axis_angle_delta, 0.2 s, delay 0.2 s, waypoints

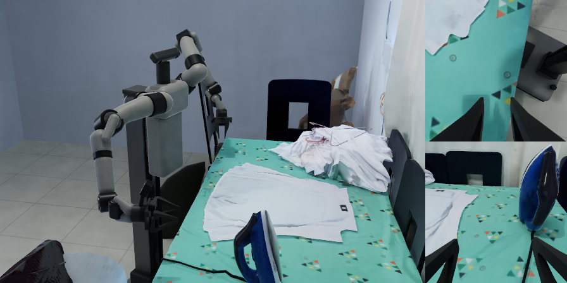R 435 -541 164, 88 47 -2, 47 -88 3, 73. L 154 307 113, 27 -48 -83, -87 -49 0, 26. Base. Camera 1160 -1618 880, -45 82 -34, 88 48 0

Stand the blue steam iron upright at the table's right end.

right position: 0.0 0.0 0.0; rotation: 0.57 0.59 0.58 0.2; gripper: 7.5
left position: 0.0 0.0 -0.1; rotation: 0.20 0.97 -0.14 0.1; gripper: 2.7
base: -1.9 0.6 0.0
